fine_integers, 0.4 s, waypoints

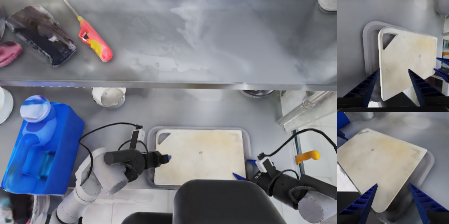R 242 -221 47, 49 57 -66, 64 -75 -17, 82. L 271 90 66, 32 -50 -81, -1 -85 52, 81. Camera 119 57 957, 35 1 -94, 2 -100 0
24178,-22115,4673,-24002,-7803,-9812,8163,27136,9009,6648,25627,1108,4189,8051

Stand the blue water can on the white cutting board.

24935,-24071,9172,-24295,-8783,-9538,8038,27549,12526,10887,25993,566,3957,8036
